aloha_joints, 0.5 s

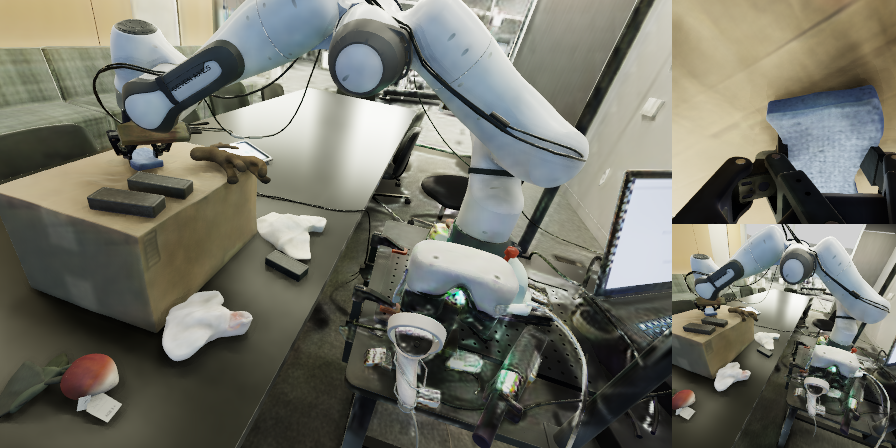R joints 22 55 -25 -70 5 141 42, 838 30 273, 34 -22 -91, 58 82 1, 54. Camera 175 671 644, 17 -84 -52, -95 -29 14
[0.378, 0.958, -0.431, -1.225, 0.080, 2.467, 0.740, 0.60]

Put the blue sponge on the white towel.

[0.390, 0.809, -0.445, -1.348, 0.068, 2.423, 0.691, 0.16]
